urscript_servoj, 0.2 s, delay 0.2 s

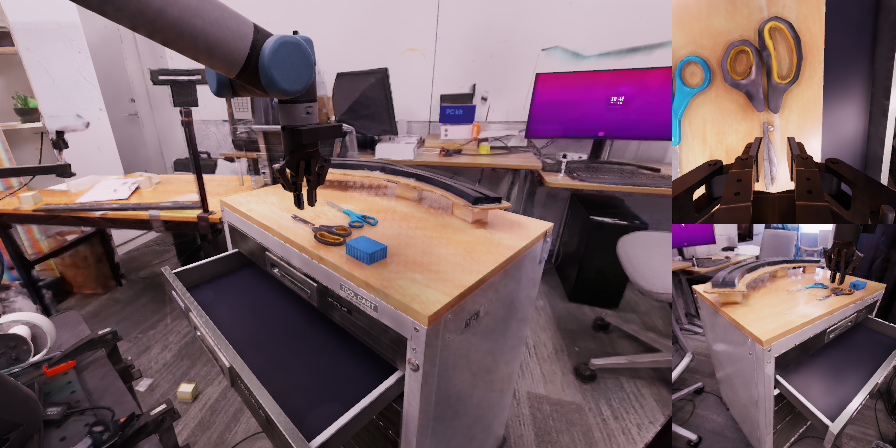R joints -185 -77 103 -116 -90 86, 560 84 67, 0 0 -100, -100 2 0, 22. Camera 188 -482 294, 58 72 -39, 77 -64 -3
servoj([-3.2315, -1.3422, 1.7968, -2.0317, -1.5698, 1.4988])
rq_move(189)

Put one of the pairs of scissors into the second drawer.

servoj([-3.2328, -1.3221, 1.7686, -2.0174, -1.5728, 1.4622])
